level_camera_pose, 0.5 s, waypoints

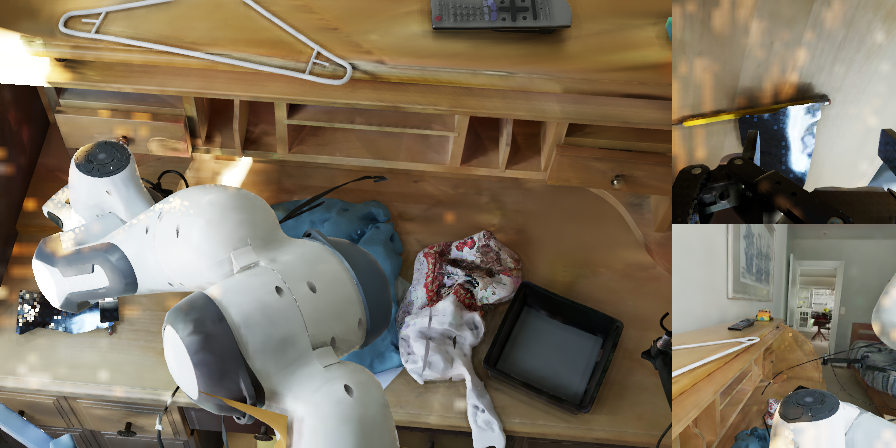R -351 1265 715, -17 98 0, 19 4 -98, 83. Camera 1352, 0 83 56, 100 0 0
R412816429483598500519504402083

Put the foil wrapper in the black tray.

R387822432479598497513500401083
